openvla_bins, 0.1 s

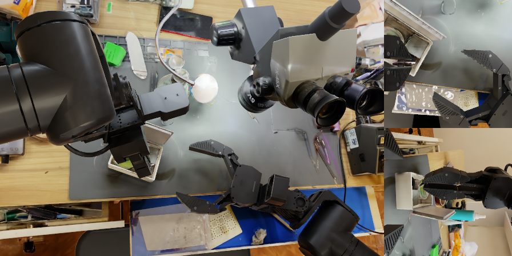R -30 88 694, -96 -26 6, 26 -90 34, 100. L -98 75 656, 6 45 89, 29 85 -44, 12. Camera 719, 26 -27 -93

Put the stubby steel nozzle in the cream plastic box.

128 128 128 128 128 128 237 128 128 128 128 128 128 15
